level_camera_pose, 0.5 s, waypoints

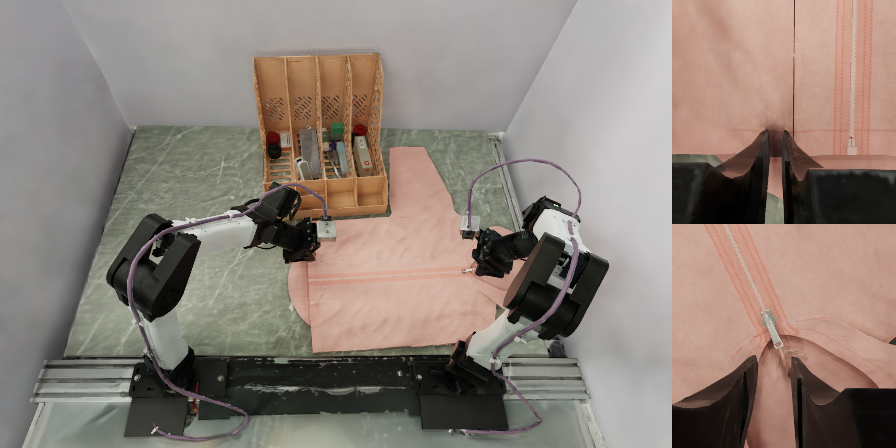R 380 892 425, -50 85 17, 32 0 95, 25. L -28 909 456, 72 69 5, 7 0 -100, 7. Camera 947, 3 86 52, 100 -3 0
R595723356450585517532500595025 L493727364572569505507500400007

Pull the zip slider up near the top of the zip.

R594713356448584516532502595025 L493727364572569505507500400000
